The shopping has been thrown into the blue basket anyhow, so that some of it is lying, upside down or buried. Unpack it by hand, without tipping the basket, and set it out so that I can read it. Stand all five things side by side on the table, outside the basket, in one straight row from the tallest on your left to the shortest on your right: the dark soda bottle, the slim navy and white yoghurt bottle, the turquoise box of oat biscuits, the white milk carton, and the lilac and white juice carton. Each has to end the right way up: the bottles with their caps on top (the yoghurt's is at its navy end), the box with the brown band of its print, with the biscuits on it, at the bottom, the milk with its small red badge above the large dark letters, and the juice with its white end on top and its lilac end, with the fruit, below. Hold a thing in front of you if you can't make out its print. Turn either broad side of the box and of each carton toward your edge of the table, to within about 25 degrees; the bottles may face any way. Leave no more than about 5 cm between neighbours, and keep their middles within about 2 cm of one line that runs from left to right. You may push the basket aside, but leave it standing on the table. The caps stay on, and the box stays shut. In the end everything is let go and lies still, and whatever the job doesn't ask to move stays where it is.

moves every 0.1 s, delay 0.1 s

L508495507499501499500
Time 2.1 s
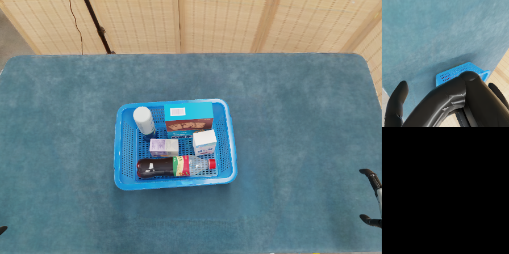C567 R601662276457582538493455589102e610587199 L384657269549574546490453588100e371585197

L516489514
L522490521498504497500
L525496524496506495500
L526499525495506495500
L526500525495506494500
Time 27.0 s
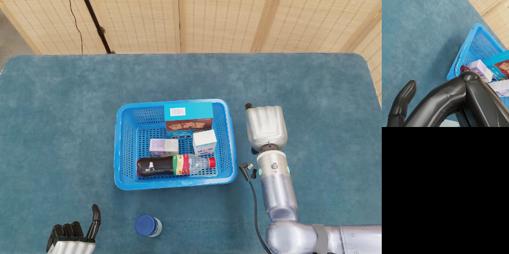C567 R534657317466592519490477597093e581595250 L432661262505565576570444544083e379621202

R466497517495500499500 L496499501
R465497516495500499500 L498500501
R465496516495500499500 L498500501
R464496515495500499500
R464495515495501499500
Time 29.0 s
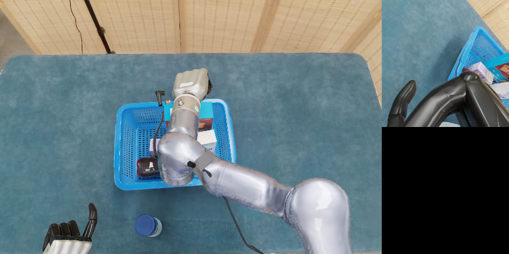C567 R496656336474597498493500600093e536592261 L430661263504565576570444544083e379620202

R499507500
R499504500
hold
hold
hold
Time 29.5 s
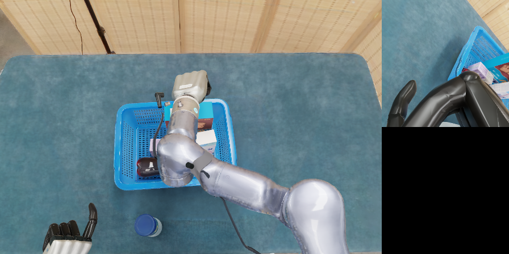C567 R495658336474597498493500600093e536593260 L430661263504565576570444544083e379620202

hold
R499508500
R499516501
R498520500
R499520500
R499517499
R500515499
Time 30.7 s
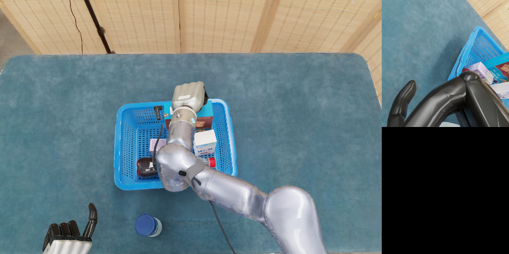C567 R494671337474597498493500600048e532601259 L430661263504565576570444544083e379620202

R500500500500500500461
R500500500500500500461
R500500500500500500461
R500498500
R500496500
R502482500501500502490
R503468500502500504490
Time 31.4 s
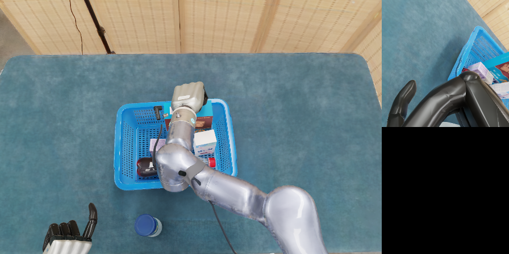C567 R494670336474596498493500600047e534600259 L430661263504565576570444544083e379620202

R510456502505500509490
R514453499506500513490
R513470501505500508490
R507488503503501502490
hold
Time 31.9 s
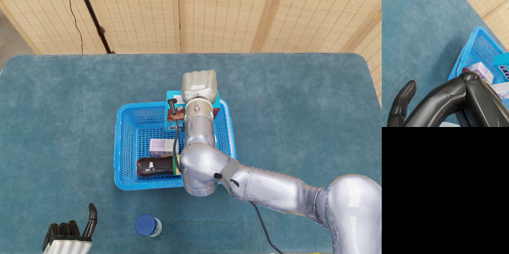C567 R497654335461592504493493599047e548592261 L430661263504565576570444544083e379620202

R499498501
R500498501
R500498501
R500498501
R500498501
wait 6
R505490498502500504490
R510480497504500509490
R522473495507503513490
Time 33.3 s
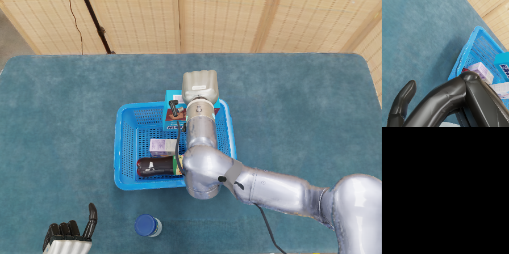C567 R497651335456590505493490599047e551591261 L430661263504565576570444544083e379620202

R529471491509505515490
R533478490509507514490
R534484490509508514490
R535491490509508513490
R537494491509509512490
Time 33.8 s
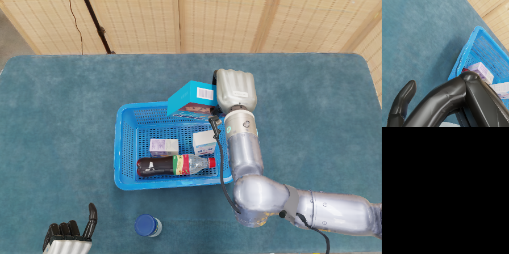C567 R511639330436573524508475596047e571593256 L430661263504565576570444544083e379620202

R538499491509510512490
R537503491510510513490
R536507491509509513490
R536509491509509513490
R535513491509509513490
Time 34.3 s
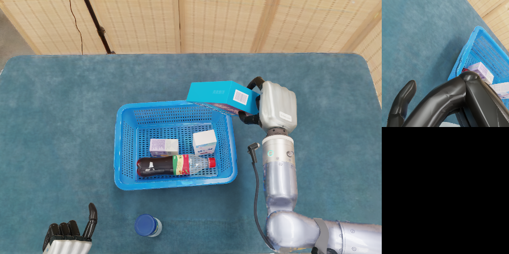C567 R530638327427549547531463587047e584605246 L430661263504565576570444544083e379620202

R533516491508509513490
R531520491507508513490
R530522491507508513490
R526527490505506513490
R523529490504505514490
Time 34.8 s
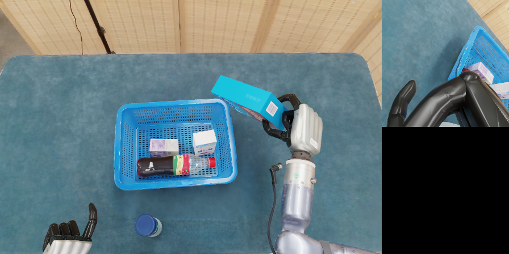C567 R546645323426522564554461575047e590619233 L430661263504565576570444544083e379620202

R520531490503505514490
R518533490502505514490
R514534490501503515490
R513535490501502515490
R511536490500502514490
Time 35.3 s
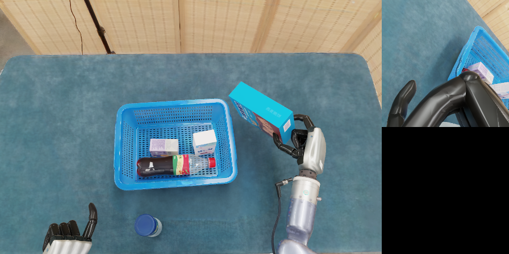C567 R556660319429497570568474568047e590629222 L430661263504565576570444544083e379620202

R509537489500501514490
R507536490500501515490
R506536490499501514490
R502523494499500508490
R500520495499500505490
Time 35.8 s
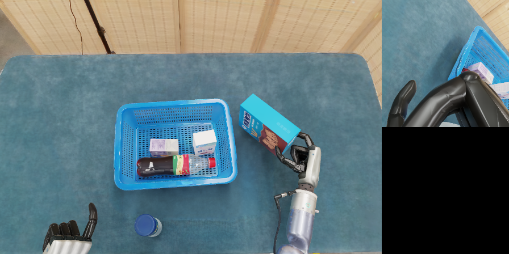C567 R562677315434480572575492566047e587635215 L430661263504565576570444544084e379620202

R500519495500500507490
R499518495499500505490
R499514497499500503490
R499514498500500503490
R498513498
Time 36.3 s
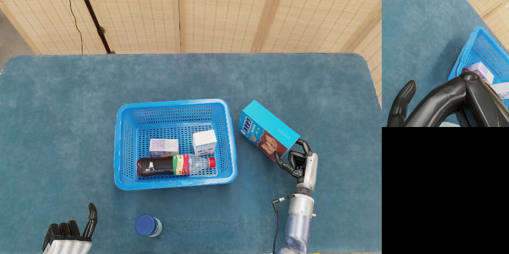C567 R563684314436475572575497566047e584638215 L430661263504565576570444544084e379620202

R496510498
R496509499
R497509499500499502490e495501507
R497506499e497499507
R498506499
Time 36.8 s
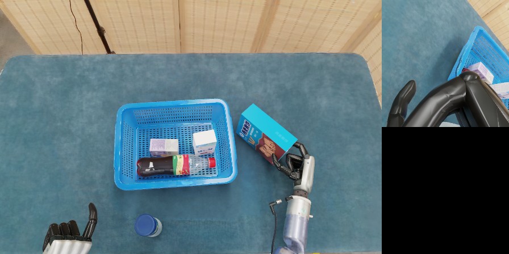C567 R562689313436473572575499566047e581640216 L430661263504565576570444544084e379620202

R500506499
R498507499
R497505499
R497504498
R497503498
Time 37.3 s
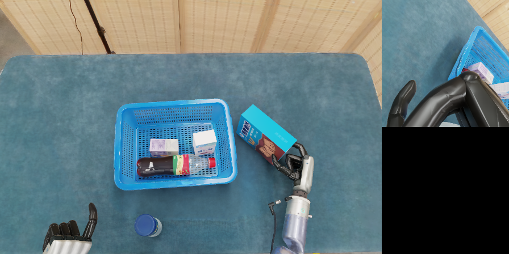C567 R563691314436473572575498566047e580640217 L430661263504565576570444544084e379620202

R497503498
R497503498
R497503498
R498503499
R498502499
R499502499
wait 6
R500499500500500500540
R500499500500501500540
R501499500500501500528
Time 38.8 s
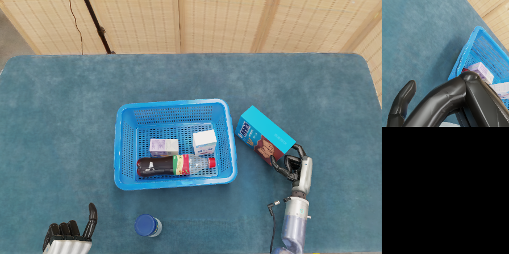C567 R562692313436474572575499567058e580640216 L430661263504565576570444544084e379620202

R503498500500501500510
R508493495500501500505
R513488489
R519480483496503493500
R521473480491505487500e534473491
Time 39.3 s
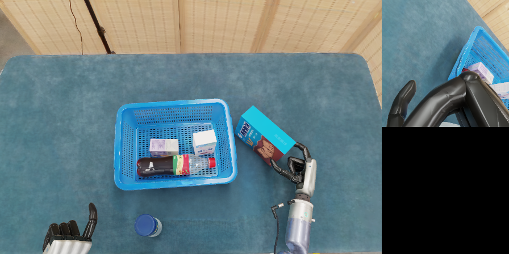C567 R564688310436476573575499566075e584638215 L430661263504565576570444544084e379620202

R517472487490506487500e526474500
R509479494488505486500
R500480500488504487500
R499479503489504487500
R495480506488503488506
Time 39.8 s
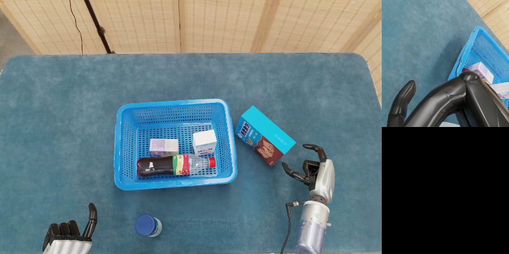C567 R569678305439510579578491561076e593628217 L430661263504565576570444544084e379620202

R492481508487502488506
R490482511486501488506
R489484513486500488505
R487485516486500489506
R486487517485500489505
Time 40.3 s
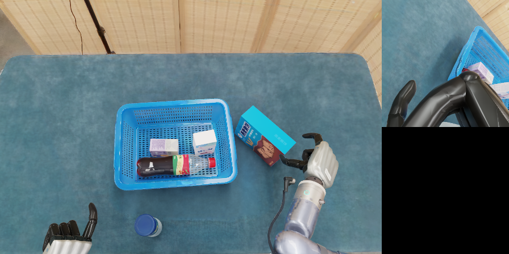C567 R565670310447544573577488563080e588621232 L430661263504565576570444544084e379620202

R485488518485500489500
R485488518485500489500
R485488518484500490500
R485488517484500491500
R486488515484499491500
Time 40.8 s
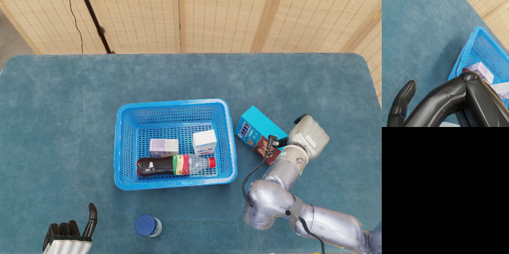C567 R559665319460573555574490566082e574612250 L430661263504565576570444544084e379620202

R486488513483499491500
R487490512483499492500
R487494511484499493500
R490497507491499496500
R492503503496499499500
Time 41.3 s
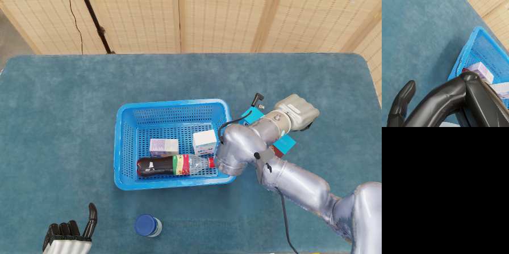C567 R555661325473591531573498569082e558602259 L430661263504565576570444544084e379620202

R497508500
R497509500
R497507500498500500500
R498506500
R497507499
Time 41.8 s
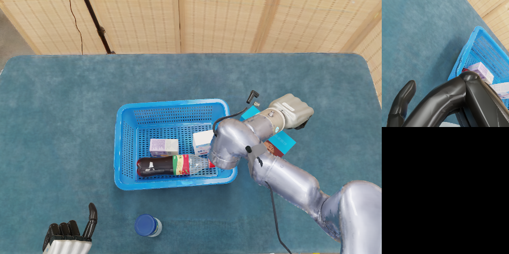C567 R554664325474592528573500568082e554603260 L430661263504565576570444544084e379620202

R498507499
R499504499
hold
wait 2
R498509499
R496517498
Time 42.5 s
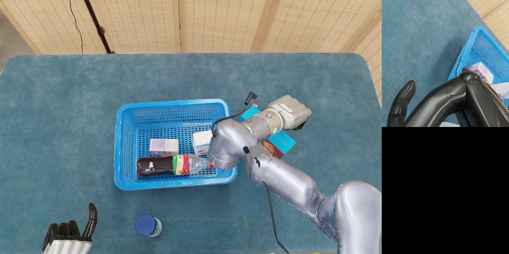C567 R553666325474592528573500569082e553604259 L430661263504565576570444544084e379620202

R496520499
R498519500
R499517500
R499515500
R500512500500501499480
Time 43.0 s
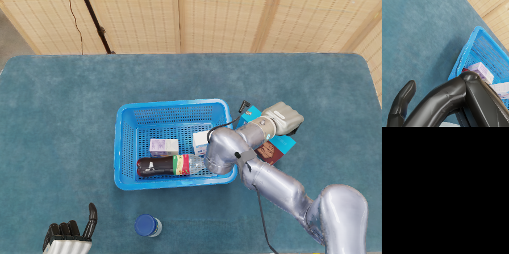C567 R552675325473592528573500569082e550609258 L430661263504565576570444544084e379620202

R499510500500501500480
R498506500500499500460
R499502501500499500460
R500500500500500500460
R500500500500500500461
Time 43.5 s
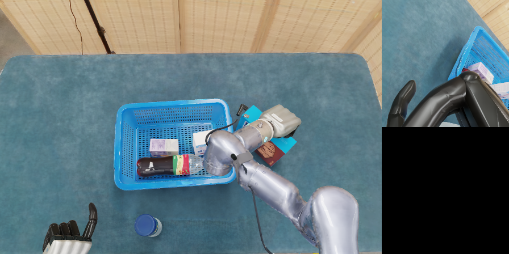C567 R552678325474592528573500568046e549610258 L430661263504565576570444544084e379620202

R500500500500500500461
R500500500500500500461
R500497500
R500495500
R505482495501498503490
R511470491503497507490
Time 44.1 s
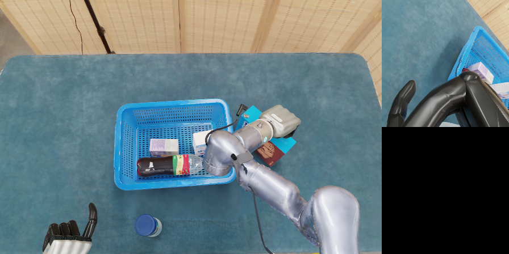C567 R551677324472592527572501569046e550610258 L430661263504565576570444544084e379620202

R513477495503500504490
R508491499
hold
R499499501
R500499501
R500498501
R500498501
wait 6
R507494491503497507490
R515487482505494513490
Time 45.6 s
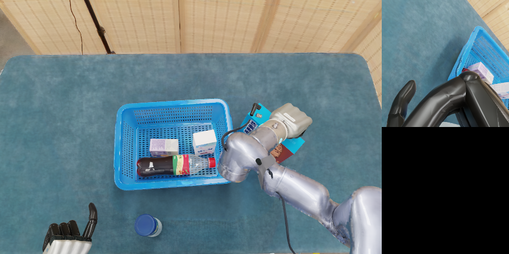C567 R554670322465589529570504571047e563606256 L430661263504565576570444544084e379620202

R525485475506494515490
R522487473506493516490
R515489471506492517490
R512489470506493518490
R506491468506493518490
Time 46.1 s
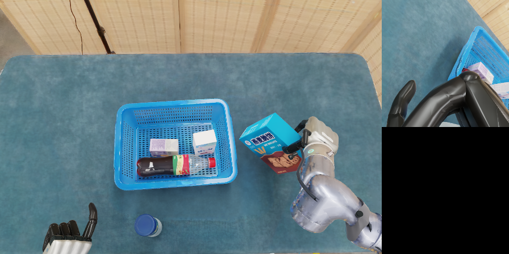C567 R561663310438572532557513581047e593604237 L430661263504565576570444544084e379620202

R502492467506492518490
R496494467505491518490
R493494466505492518490
R487496467505492518490
R484498467505492518490
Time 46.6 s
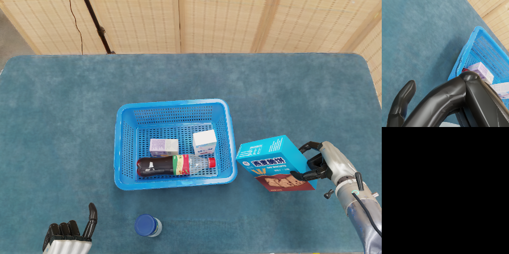C567 R560659293415546526539520590047e608603203 L430661263504565576570444544084e379620202

R480500469505493518490
R477502471505493517490
R473506473505493517490
R472507476505494516490
R470508478505495516490
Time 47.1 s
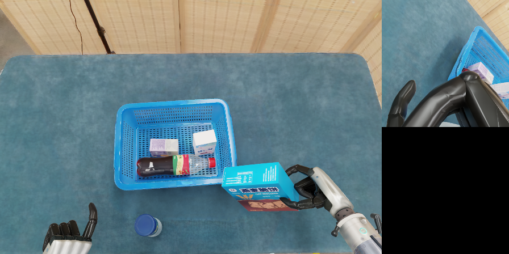C567 R550661279403519517521520596047e605605179 L430661263504565576570444544084e379620202

R469509479505495516490
R468510481505496515490
R468511483505496515490
R467511485506497515490
R467511486506497514490
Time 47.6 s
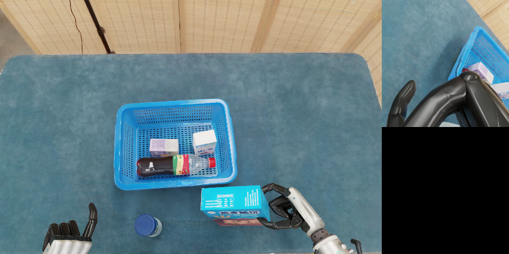C567 R536668269401495509509515598047e597616170 L430661263504565576570444544084e379620202

R466511488506497514490
R467511488506498514490
R467512489506498514490
R468511490506498514490
R479504494504499509490
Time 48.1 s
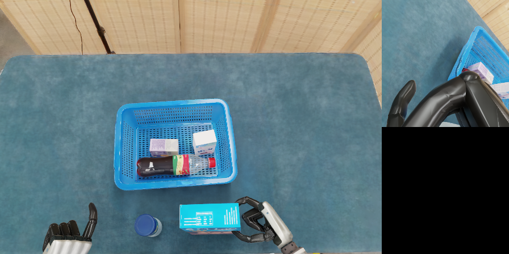C567 R521677262403475504502507600047e587629169 L430661263504565576570444544084e379620202

R483503496504499507490
R484507496504499508490
R486506497502499506490
R490503499502500505490
R492505499502500504490
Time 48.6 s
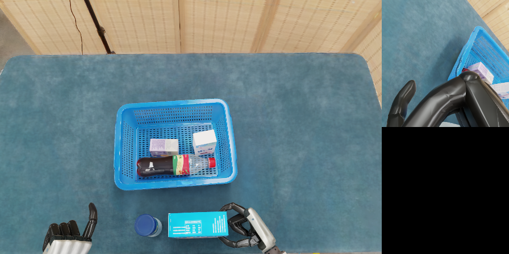C567 R514682259406466500499503600047e580637172 L430661263504565576570444544084e379620202

R493506499502500504490
R495502501502500503490
R496501501
R497502501
R498500502e502503508
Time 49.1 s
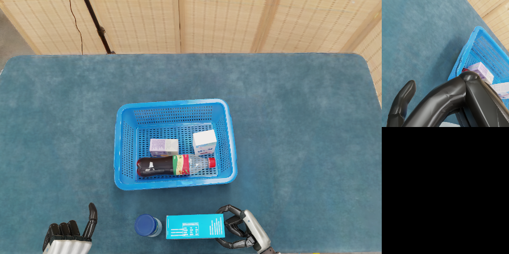C567 R513687259407464500499502600047e577640174 L430661263504565576570444544084e379620202

R499501502e503502509
R499503501
R499504500
R498503500
R498501500
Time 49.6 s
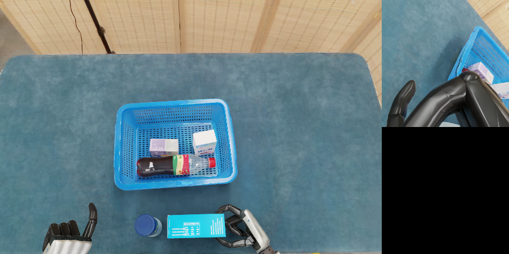C567 R513688259407463500499501600047e577641177 L430661263504565576570444544084e379620202

R498501500
R498501500
R498501500
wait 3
R499499500500500501540
R499499500500500501540
R500499500500500500528
R501498500500500500510
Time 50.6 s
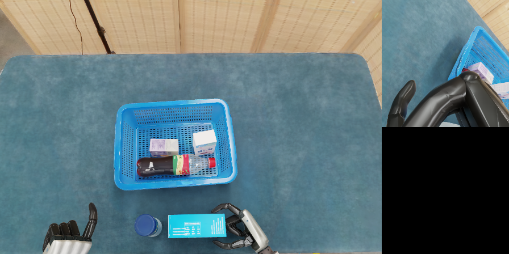C567 R512688259407462500499501600071e577641177 L430661263504565576570444544084e379620202

R502499500500500500505
R503500500
R512488501
R522477502500500499500e525481496
R526479508502499490500e531475496
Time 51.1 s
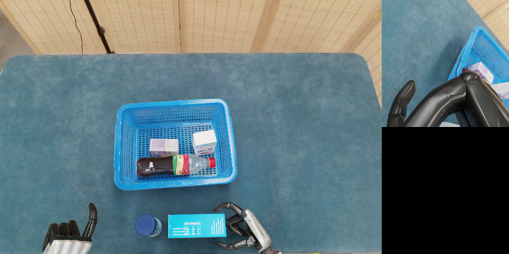C567 R515685259407462499499501600075e580639176 L430661263504565576570444544084e379620202

R523484512503496483500
R517488517503496481500
R512493518503497480500
R506495519503497480500
R503494521504497480500
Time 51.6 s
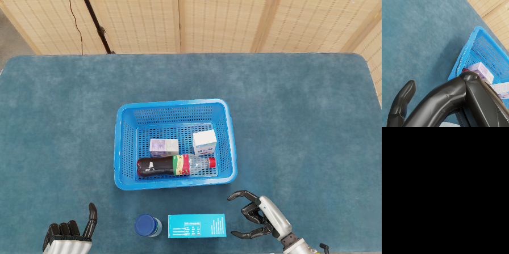C567 R523679266401491493493497600075e591629177 L430661263504565576570444544084e379620202

R500494523504497480500
R498495524503498480500
R497495525503498480500
R495495526504498481500
R494495526504499481500
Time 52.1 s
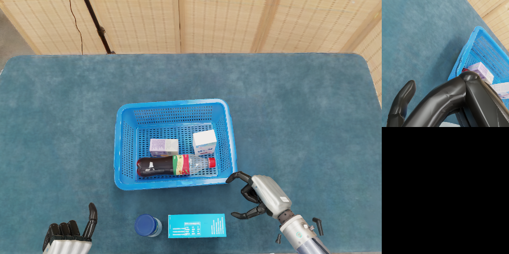C567 R523677278405528489487494599075e594629184 L430661263504565576570444544084e379620202

R493495525504499481500
R493495525504498480500
R492495526504498480500e497505547
R491494525504499481496e494503550
R492494524504499480500
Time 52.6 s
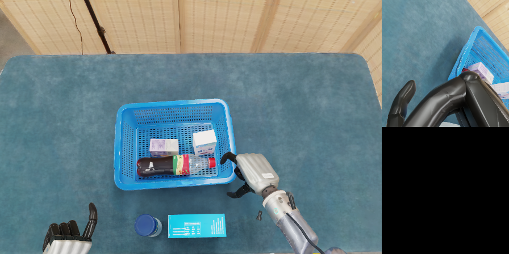C567 R519675291421560489482493598076e591634202 L430661263504565576570444544085e379620202

R491495523504499480500
R491494524504499481500
R490494523504500481500
R491493522504500480500
R490493521503500481500e470484551
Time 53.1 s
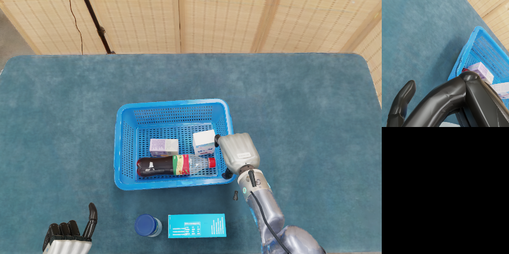C567 R516674302448585494478494597076e581634226 L430661263504565576570444544085e379620202

R490493521503501481500e468480548
R492492520504500479500
R490492518503500480500
R490492516503501481500
R490492515503501481500e459478526
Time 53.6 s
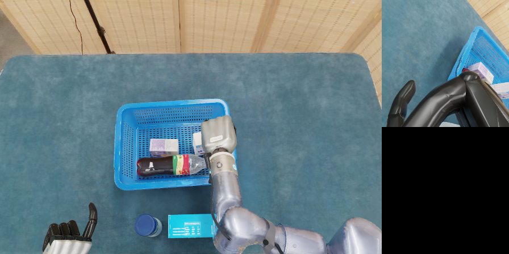C567 R512671313482598499478497597076e563626246 L430661263504565576570444544085e379620202

R491491515503501481500e459476523
R492490515503501480500
R492494513503501480500
R490500509502501482500
R493501505501500489500
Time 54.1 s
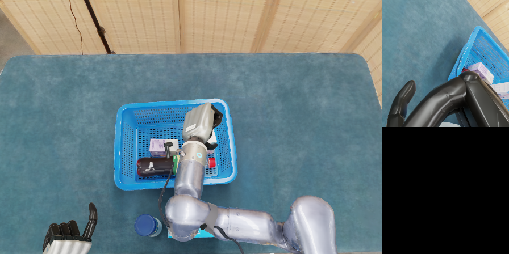C567 R509668320517599504480499598076e543618254 L430661263504565576570444544085e379620202

R495503501500499495500e486490503
R498506501500500497500e491491503
R499505502501500497500
R498504501
R497506499
